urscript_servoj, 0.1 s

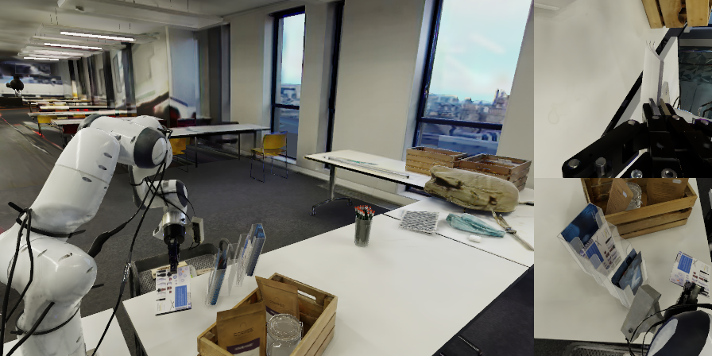R joints 28 35 19 -106 -26 80 -96, 336 211 136, -33 -79 -51, -22 -46 86, 2. Camera 31 -725 715, 56 78 -26, 82 -58 3
servoj([0.4937, 0.6081, 0.3263, -1.8509, -0.4486, 1.3929, -1.6669])
rq_move(248)

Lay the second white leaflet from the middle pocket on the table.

servoj([0.5909, 0.8424, 0.3075, -1.7020, -0.5511, 1.3201, -1.6761])
rq_move(255)
